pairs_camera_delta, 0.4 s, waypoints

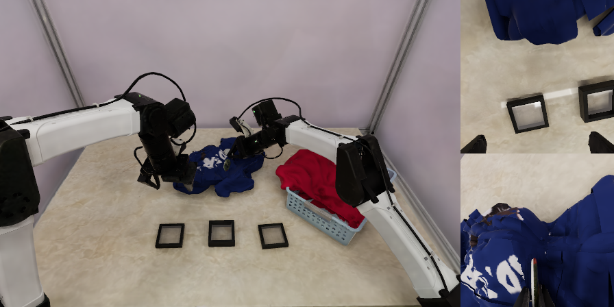R 6 3 911, -72 34 60, 62 -6 78, 7. L -145 83 698, 9 69 72, 99 4 -16, 82. Camera 648, 0 -77 -64

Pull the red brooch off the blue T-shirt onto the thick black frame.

R: position x=+1 y=+4 z=+2 rotation rx=+0.0 ry=+0.8 rz=-0.1 grip=-7 | L: position x=+20 y=-44 z=+68 rotation rx=+9.2 ry=+10.3 rz=+5.4 grip=-1
